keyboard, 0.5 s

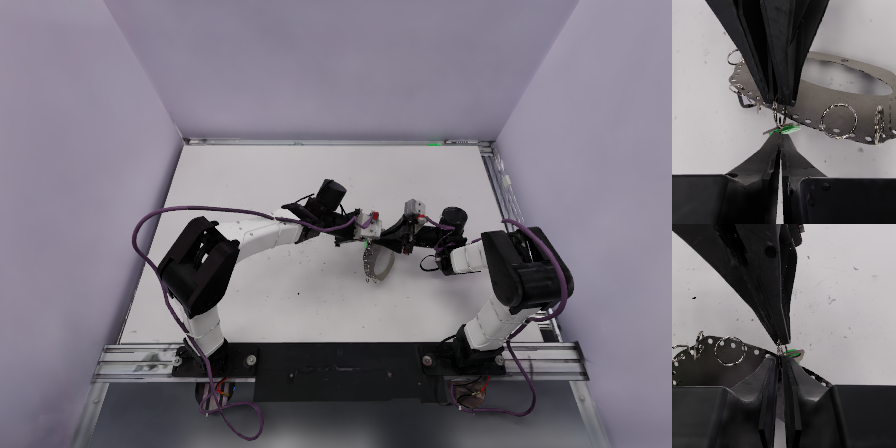R 118 745 404, -98 6 17, 17 6 98, 2. L 79 751 409, 82 57 3, -13 24 -96, 3. Camera 854, 0 86 52, 100 0 0

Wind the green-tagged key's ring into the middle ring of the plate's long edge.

R> d3 r1 x2 L> x3
